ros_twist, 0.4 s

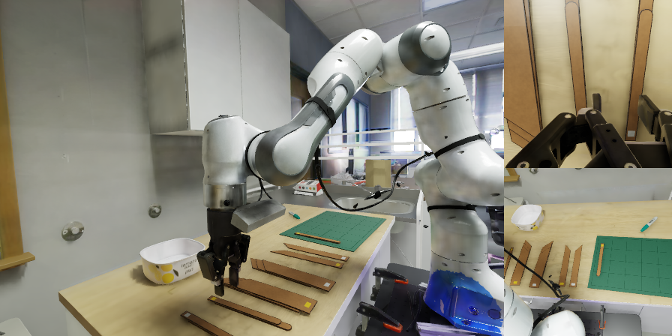R 397 438 83, 2 1 -100, -2 100 1, 39. Camera 49 797 362, 60 -80 -7, -80 -60 -4

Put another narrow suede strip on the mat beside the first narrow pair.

twist: {linear: {x: 0.000, y: 0.034, z: -0.051}, angular: {x: 0.00, y: 0.00, z: 0.00}}
gripper: {position: 0.039}
